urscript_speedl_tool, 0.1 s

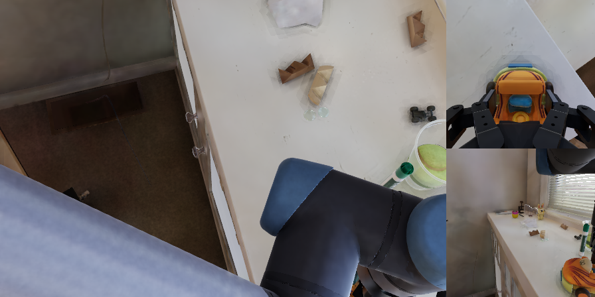R 191 687 69, 0 100 -1, -40 0 -92, 62. Camera 733, 0 94 35, 100 0 0

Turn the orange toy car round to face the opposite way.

speedl(in_tool([0.016, 0.007, -0.013, 0.00, 0.04, 0.03]), a=5)
rq_move(189)
